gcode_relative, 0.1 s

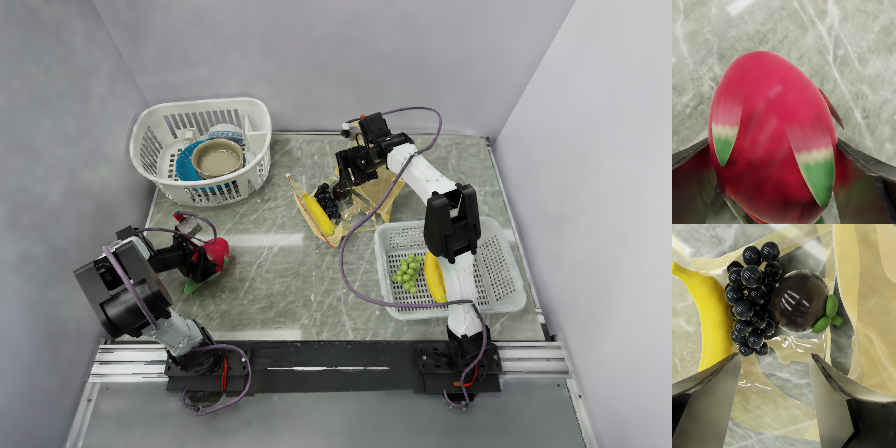R 474 -44 108, 32 51 -80, 52 -80 -30, 54. L 258 336 56, 52 -68 -52, -69 -69 21, 79. Camera -174 12 962, 51 -2 -86, -1 -100 1

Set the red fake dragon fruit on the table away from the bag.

T1 G91 G1 X0.0 Y0.0 Z0.0 A0.0 B0.0 C0.0 S54.9
T2 G91 G1 X0.0 Y0.2 Z0.3 A0.2 B0.0 C0.0 S37.9
